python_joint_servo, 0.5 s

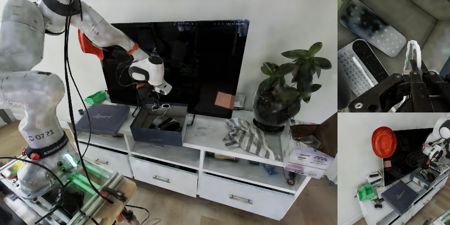R joints 32 41 -46 -122 79 137 -25, 561 -106 357, 22 23 -95, 68 66 32, 5. Camera -174 -631 906, 71 42 -56, 48 -88 -5
arm.servo_j([0.559, 0.715, -0.798, -2.129, 1.386, 2.392, -0.440])
arm.gripper.move(0.005)

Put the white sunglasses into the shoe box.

arm.servo_j([0.496, 0.856, -0.705, -2.060, 1.544, 2.456, -0.544])
arm.gripper.move(0.000)
